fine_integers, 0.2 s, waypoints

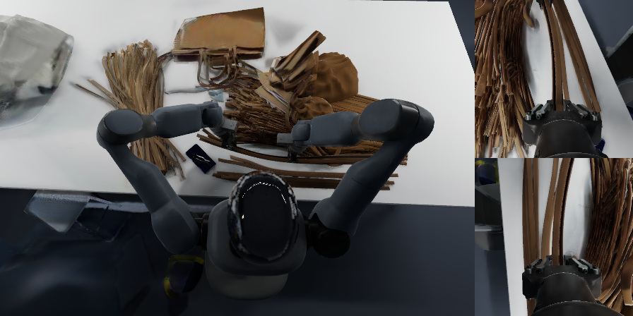R 351 -190 115, 0 0 -100, 100 -8 0, 24. L 406 74 113, -12 -29 -95, -94 33 2, 22. Camera -22 38 1215, 33 2 -95, 1 -100 -2
35103,-18958,11508,-23084,-21221,-8,2436,40591,7377,11272,16582,-23344,2434,2248

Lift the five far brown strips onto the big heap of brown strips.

37297,-20067,15148,-23140,-21399,-47,0,42505,6283,14673,16667,-23243,2617,0
